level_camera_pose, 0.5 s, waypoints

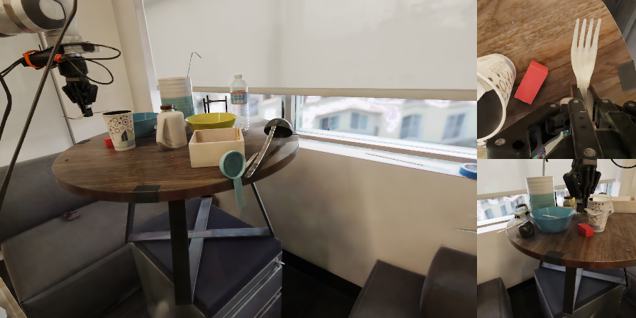R -489 119 774, 2 100 3, -92 0 39, 11. Camera 231, -2 36 93, 100 5 0
R378530444502600503408500539011

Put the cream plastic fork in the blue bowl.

R401529472500600500404500474000
